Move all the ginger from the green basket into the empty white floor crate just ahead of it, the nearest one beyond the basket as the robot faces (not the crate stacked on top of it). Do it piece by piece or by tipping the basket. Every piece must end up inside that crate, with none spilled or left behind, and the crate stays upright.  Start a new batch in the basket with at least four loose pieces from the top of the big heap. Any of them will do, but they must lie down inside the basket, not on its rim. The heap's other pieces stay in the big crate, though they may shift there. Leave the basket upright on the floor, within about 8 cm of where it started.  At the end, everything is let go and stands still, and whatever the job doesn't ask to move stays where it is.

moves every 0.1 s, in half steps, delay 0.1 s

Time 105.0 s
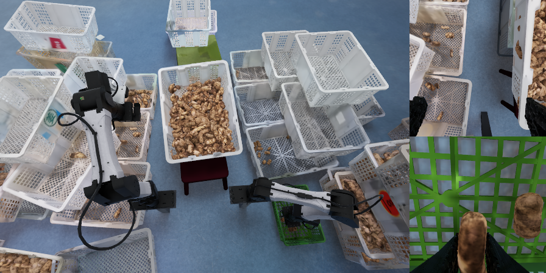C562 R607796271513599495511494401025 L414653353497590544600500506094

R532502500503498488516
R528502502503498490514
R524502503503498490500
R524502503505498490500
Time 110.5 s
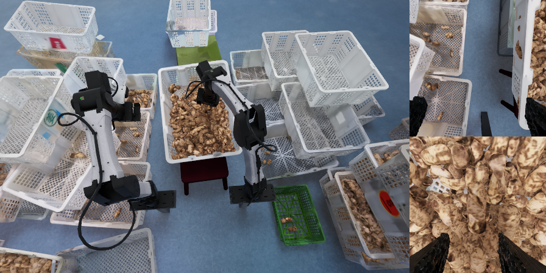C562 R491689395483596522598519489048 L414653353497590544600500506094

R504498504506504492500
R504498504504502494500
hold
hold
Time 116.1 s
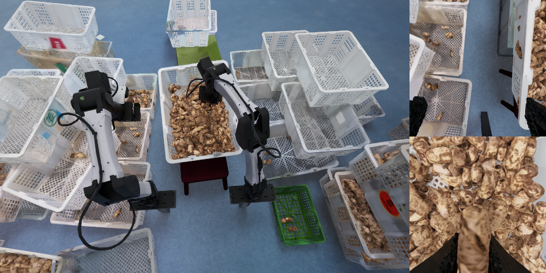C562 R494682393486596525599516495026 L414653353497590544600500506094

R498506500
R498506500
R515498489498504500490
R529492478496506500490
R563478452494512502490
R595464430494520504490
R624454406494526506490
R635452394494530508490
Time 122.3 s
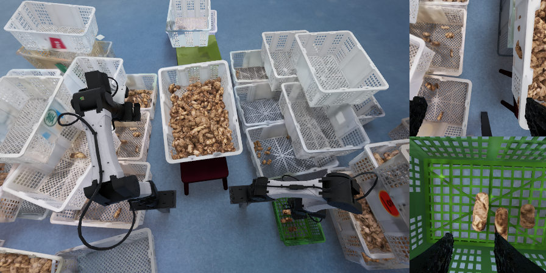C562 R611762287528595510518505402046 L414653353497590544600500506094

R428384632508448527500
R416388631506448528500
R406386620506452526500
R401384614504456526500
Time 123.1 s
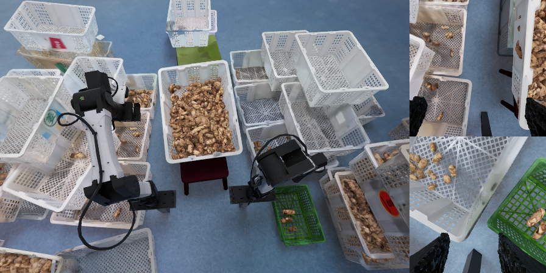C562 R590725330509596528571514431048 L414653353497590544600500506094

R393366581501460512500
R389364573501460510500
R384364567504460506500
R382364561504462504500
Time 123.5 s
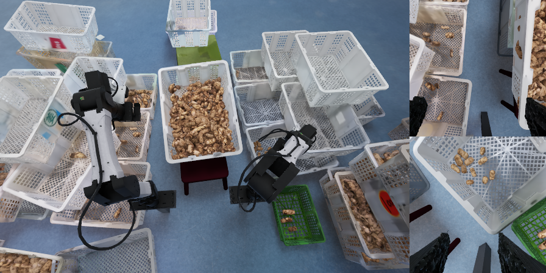C562 R573706347498595532587517454048 L414653353497590544600500506094

R376368556506462502500
R378370555506462500500
R375378550506462498500
R377384550506462496500
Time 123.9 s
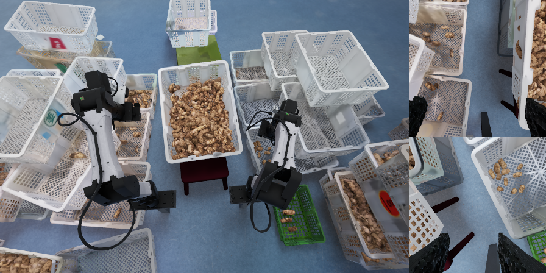C562 R554689358489592536596520479048 L414653353497590544600500506094

R373404550504462492500
R373418552507464490500
R370436556509466489500
R372448564511466487500
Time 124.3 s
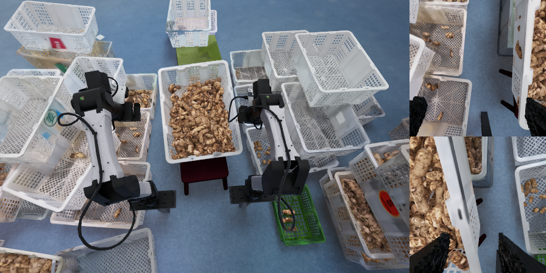C562 R524677370477591533597520510048 L414653353497590544600500506094

R369464570513468487500
R367476576515470487500
R363486580521472487500
R358490587527472490500
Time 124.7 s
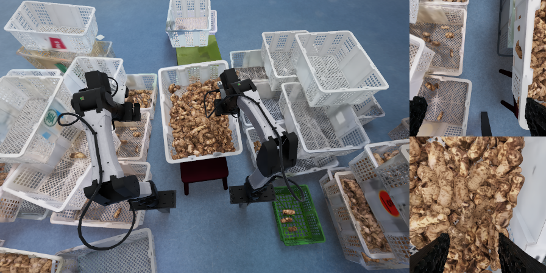C562 R502679377475593527594517529048 L414653353497590544600500506094

R356494589531472492500
R356496589532472494500
R378504585532478496500
R401508578532482498500
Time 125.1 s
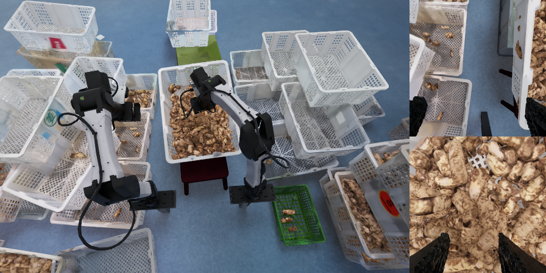C562 R477686386473592527588512546048 L414653353497590544600500506094

R440508568528490498500
R464502564526496500500
R481482555524498499500
R489466545524498501500
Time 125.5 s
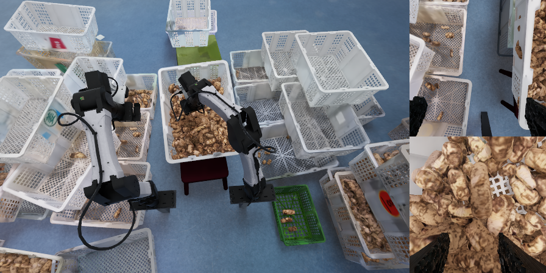C562 R469694391472592529586510550048 L414653353497590544600500506094

R494460538522500501500
R496460534520500501500
R498460532520500499500
R500462530518500499500
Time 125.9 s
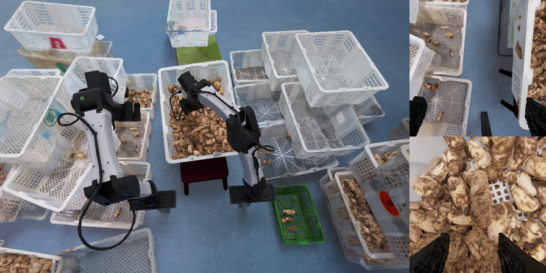C562 R469692393472590532586509551048 L414653353497590544600500506094

R498466526516500499500
R501476518510500499500
R501488508
R502496502
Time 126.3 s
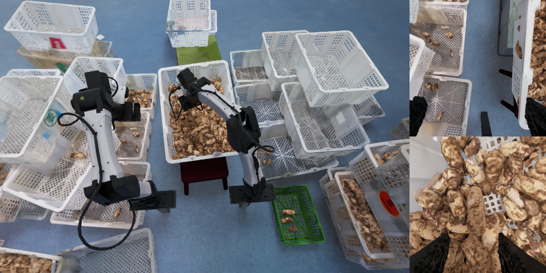C562 R468689396472588537586506551048 L414653353497590544600500506094

hold
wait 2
R494518506500496498500
R489534513502492498500
R480560525504488496500
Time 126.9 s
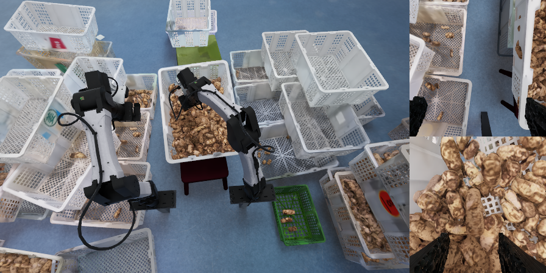C562 R468690397472588538585504553048 L414653353497590544600500506094

R474582532504488494500
R476586529500490496500
R481578523498494496500
R487552511
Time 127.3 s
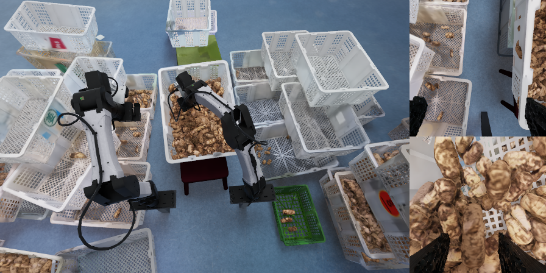C562 R464700402472588538582502557048 L414653353497590544600500506094

R494528506
R496516500
R498514498
R498514498
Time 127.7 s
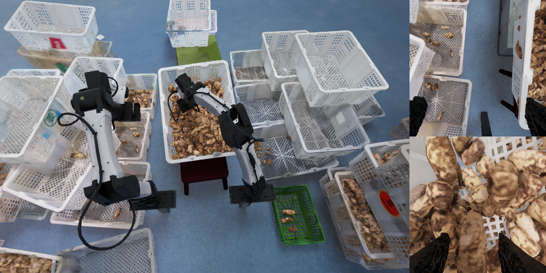C562 R464701403472588538582502557048 L414653353497590544600500506094

R500516496
R500516496
R500516494
R502516494
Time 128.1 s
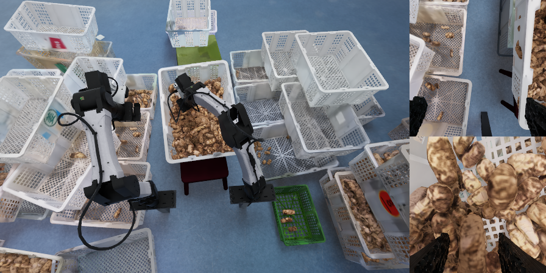C562 R463701403472588539582502557048 L414653353497590544600500506094

R502516494
R500510494
R500504496
hold
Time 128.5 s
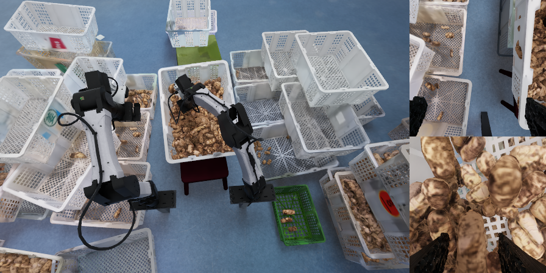C562 R464703402472589537582502557048 L414653353497590544600500506094

hold
hold
R498498498500500502460
R498498498500500502460
R498498500500500502470
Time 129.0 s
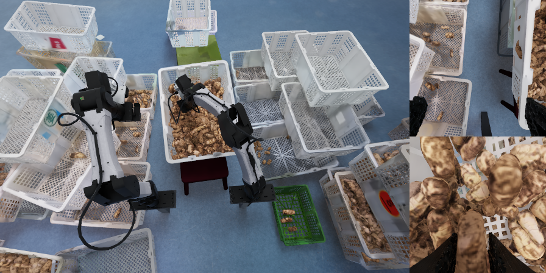C562 R464703402472589537582502557023 L414653353497590544600500506094

R500496500500500500478
R500498500500500500478
R500496500500500500478
R500480500
R500462500
R502430496
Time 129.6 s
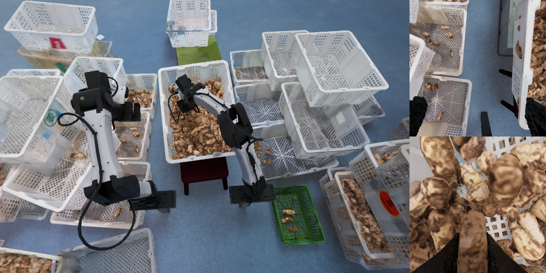C562 R464703402472589537582502557023 L414653353497590544600500506094

R504398492
R520388475
R535392456
R543412447
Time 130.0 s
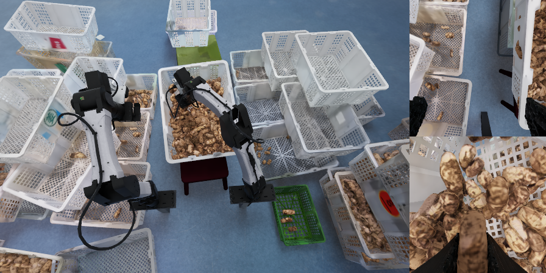C562 R464693402472588537582502557023 L414653353497590544600500506094

R541408450
R530420464
R524442475
R517462481
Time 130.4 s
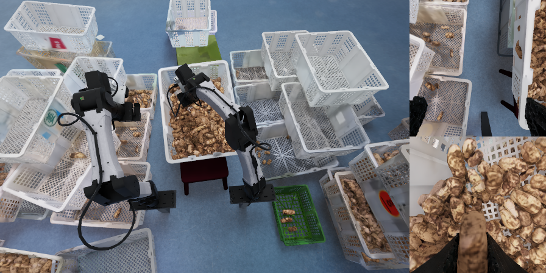C562 R467685398472588538582502557023 L414653353497590544600500506094

R517472485
R515470485
R515470487
R513470489
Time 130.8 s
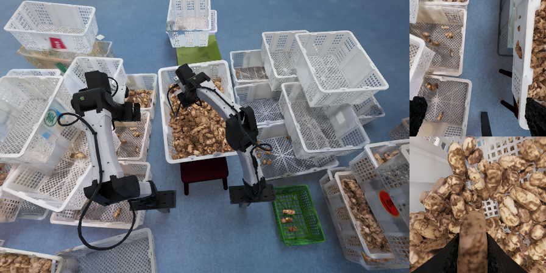C562 R468684396473589536582502557023 L414653353497590544600500506094

R508470493
R506480498
R502492502
hold
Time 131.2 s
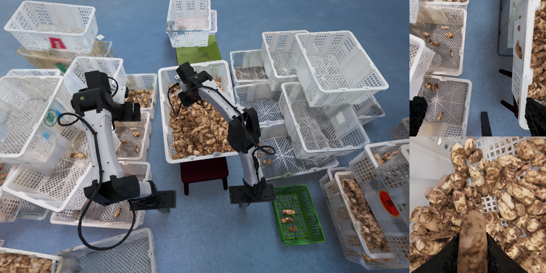C562 R469681395472589537582502557023 L414653353497590544600500506094

R498500504
R498500504
R498500504
R498500504
R498500504
R496500504
R496500504
R498500504
hold
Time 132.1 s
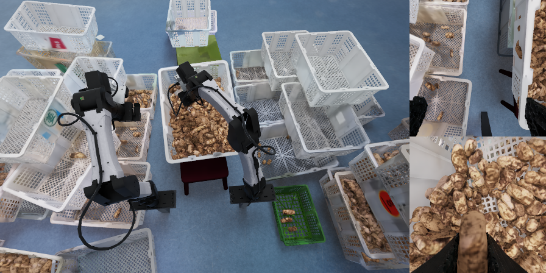C562 R469680395472588537582502557023 L414653353497590544600500506094

R498504502
R498504502
R518498495498504502490
R539494490496508502490
R580484475494518504490
R617472461490526505490
R648458445489534509490
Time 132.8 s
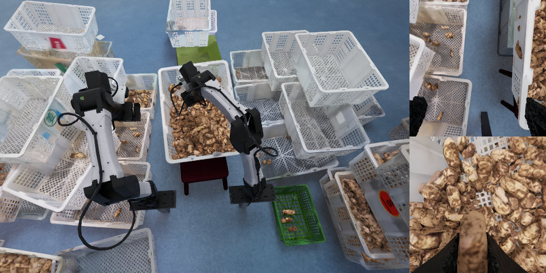C562 R478680394475589537585502553023 L414653353497590544600500506094

R658452438487540513490
R665472424485542513490
R663488418481542513490
R660512410479544513490
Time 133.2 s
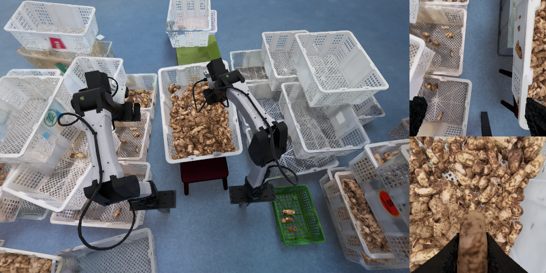C562 R505670386478588542594508533023 L414653353497590544600500506094

R656522410479544513490
R650540405481546515490
R644550407481546515490
R636568406481546515490
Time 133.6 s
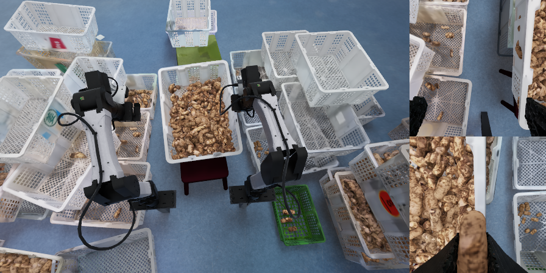C562 R537673373486589542599515501023 L414653353497590544600500506094

R630578412483546515490
R620594413485544515490
R613600417489542513490
R607604425493540512490
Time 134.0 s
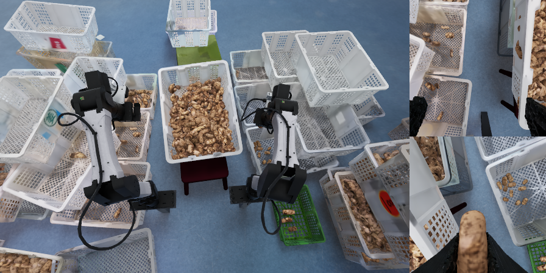C562 R560687357493593536593519469023 L414653353497590544600500506094

R604606432497538510490
R600608434501538508490
R596612434504538506490
R591614430504538504490
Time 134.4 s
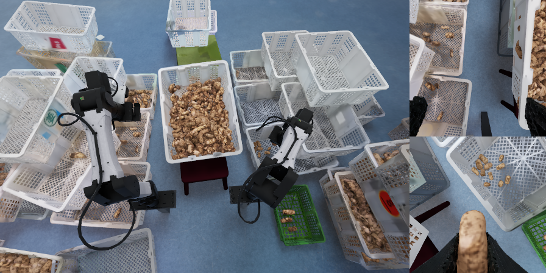C562 R578704343499594533580521444023 L414653353497590544600500506094

R589618429504538504490
R585624423502540504490
R581626419504540502490
R575626415504540500490
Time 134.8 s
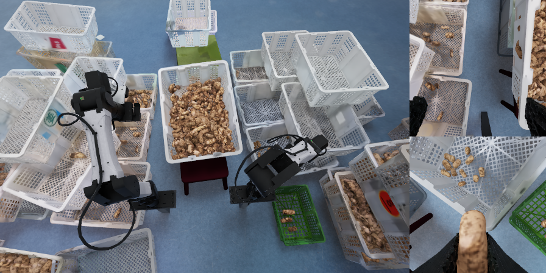C562 R591720330503595530563521426023 L414653353497590544600500506094

R574624412504540496490
R568626408504540494490
R562626406504540492490
R556626401503542488490
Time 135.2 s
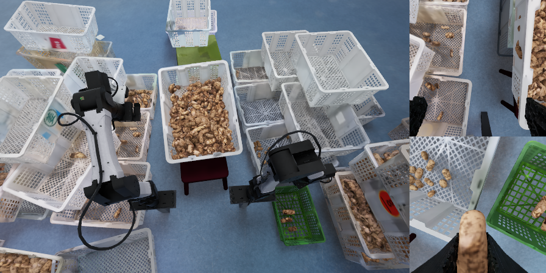C562 R603743310509596526537521410023 L414653353497590544600500506094

R550626401503542486490
R544628403501540482490
R540632404499540482490
R532642442499528482490
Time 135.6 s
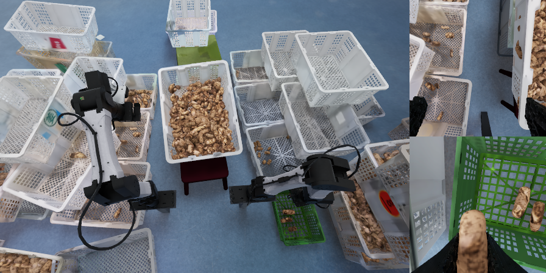C562 R606766293516596523514520403023 L414653353497590544600500506094

R532650474499518480490
R532634498497508480490
R526616508499506482490
R524578507499504486490
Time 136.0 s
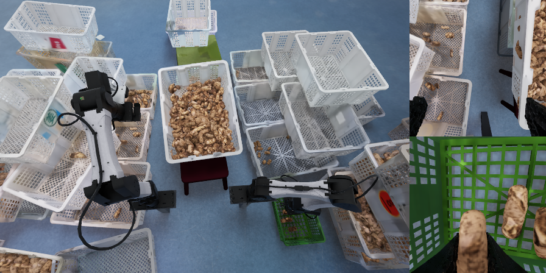C562 R609789292521595521512519403023 L414653353497590544600500506094

R514558505499504490490
R498534504500504496490
R484524505
R476514506502504504516
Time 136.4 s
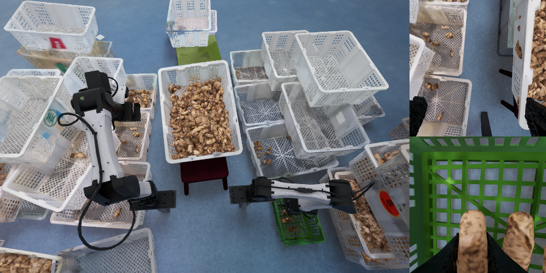C562 R613794291527594520513518402023 L414653353497590544600500506094

R474510506502504504516
R472510506502504506514
R470510506502504506500
R465510508501504508500
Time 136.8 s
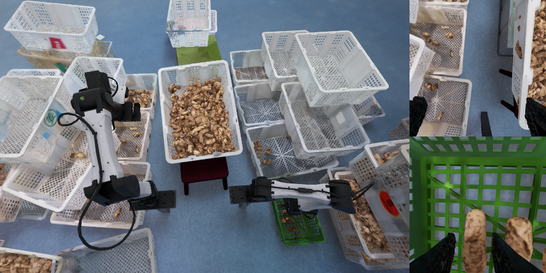C562 R614794291528594520513517402037 L414653353497590544600500506094

R467508508501504508500
R480504505502502506500
R484502503
R486502501
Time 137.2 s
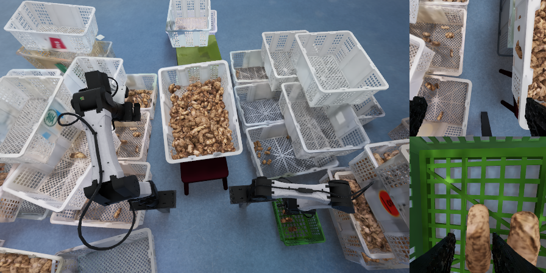C562 R612795292527594521511518402037 L414653353497590544600500506094

R488502501
R490500499
R496500500
hold
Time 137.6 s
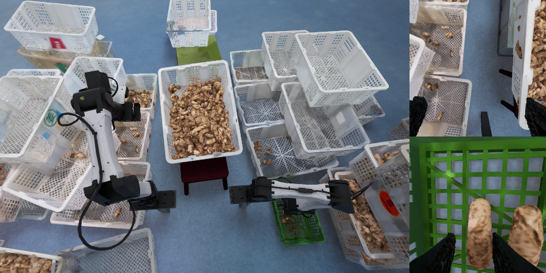C562 R611795292526594521511519402037 L414653353497590544600500506094

hold
R496480496
R494460494
R489416489
R503378484
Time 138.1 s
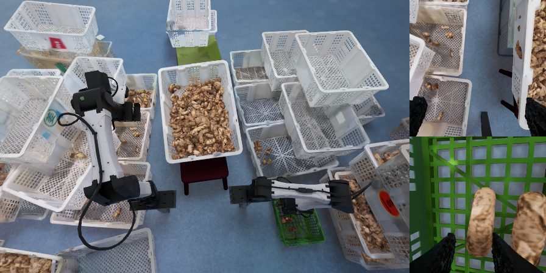C562 R606792293523595521510519402037 L414653353497590544600500506094

R511344483497498492508
R505334488496496496508
R491340519494492506519
R481350543489492513515
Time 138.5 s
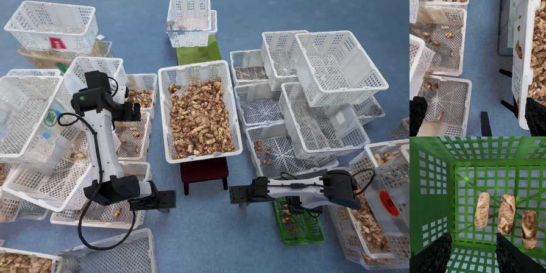C562 R611762292531593518512515402055 L414653353497590544600500506094

R464362564487492521508
R450366569485496523500
R432370556482502525500
R429366548481506521500
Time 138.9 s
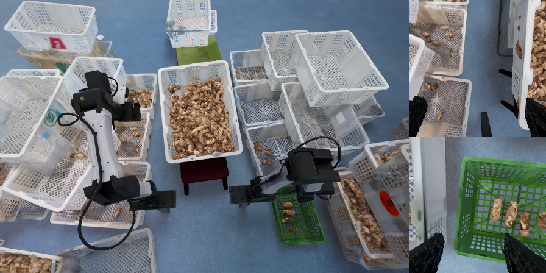C562 R608739305528595515521509403059 L414653353497590544600500506094

R436368536481508515500
R438372528481508511500
R443400510483510511500
R450422501485510509500
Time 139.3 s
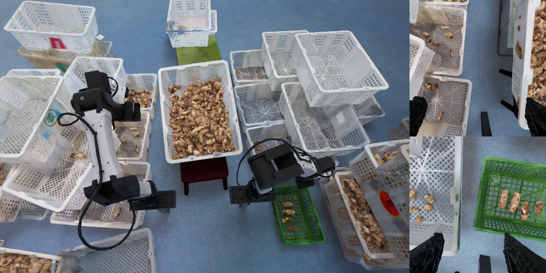C562 R602722313527596511522505403059 L414653353497590544600500506094

R467450490488510507500
R481466489492508503500
R497472490494506500500
R506472494496504496500
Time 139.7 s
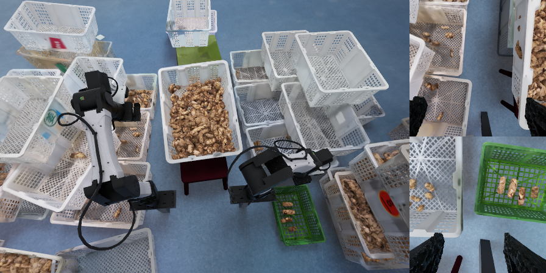C562 R596720312521598505519501402059 L414653353497590544600500506094

R512470499498502494500
R514470501499502492500
R512474501500500492500
R506484500
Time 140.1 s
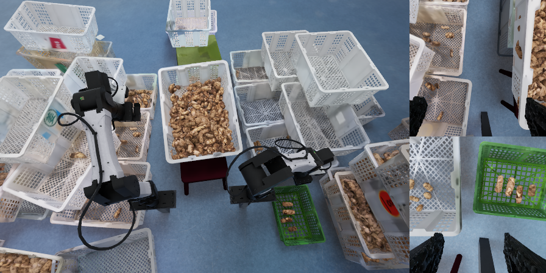C562 R598717312523597505518500402059 L414653353497590544600500506094

R502494498
R502498500
hold
hold
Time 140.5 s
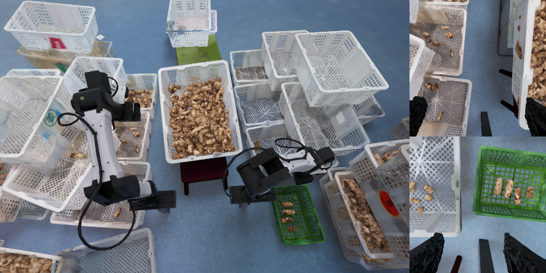C562 R598716311524597505518500402059 L414653353497590544600500506094

hold
hold
hold
hold
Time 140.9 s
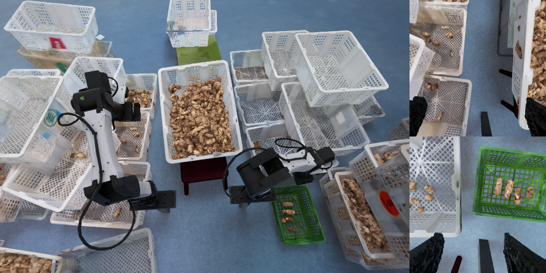C562 R598716311524597505518500402059 L414653353497590544600500506094

hold
hold
hold
hold
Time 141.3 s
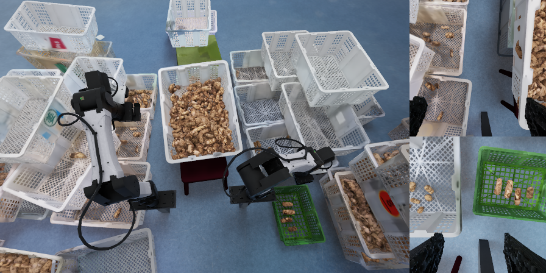C562 R598716312524597505518500402059 L414653353497590544600500506094

hold
hold
hold
hold
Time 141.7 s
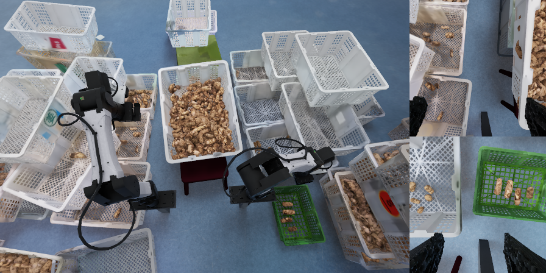C562 R598716312524597505518500402059 L414653353497590544600500506094

done
